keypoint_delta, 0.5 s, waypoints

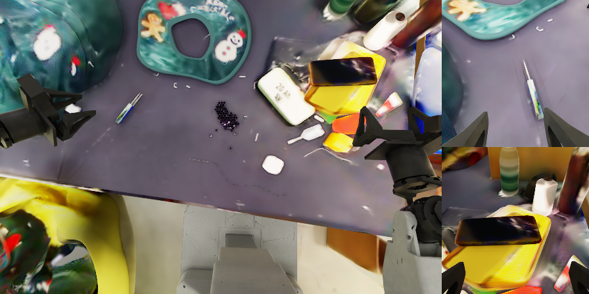R 323 442 123, 3 36 93, 100 0 -3, 89. L -322 483 155, 57 64 51, 65 3 -76, 50. Camera 583, -2 99 12, 100 3 0

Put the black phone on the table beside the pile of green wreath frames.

L524527472494498517482502506
